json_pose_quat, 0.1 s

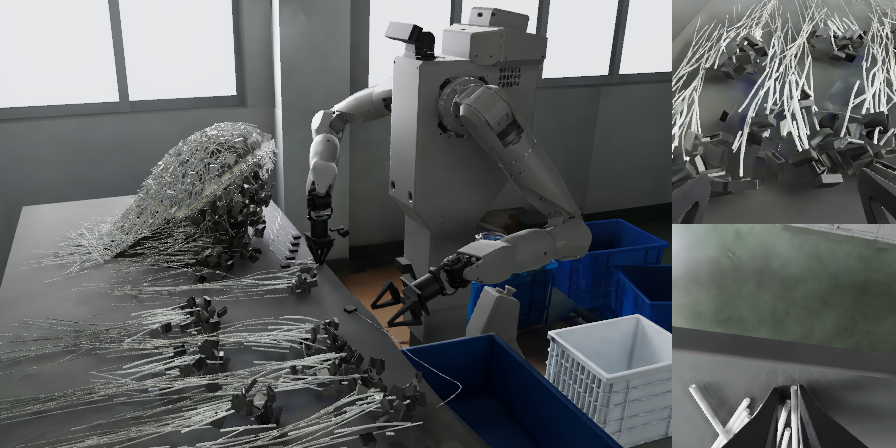R 334 -193 13, 0 2 -100, -15 99 2, 12. L 392 450 146, 93 2 -38, 1 -100 -2, 89. Camera 968 1699 872, -32 -88 -34, -94 34 0
{"right": {"position": [0.334, -0.193, 0.013], "rotation": [0.000, -0.074, 0.997, 0.010], "gripper": 0.012}, "left": {"position": [0.392, 0.450, 0.146], "rotation": [0.010, -0.830, 0.001, -0.558], "gripper": 0.089}}

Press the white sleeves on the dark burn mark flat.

{"right": {"gripper": 0.013}}
